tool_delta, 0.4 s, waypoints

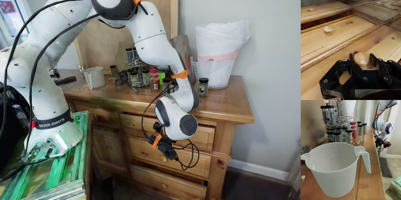R 10 537 633, -27 66 70, -72 -62 31, 52. Camera 348, -4 45 89, 100 9 0

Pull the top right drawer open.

R512500495500501499451
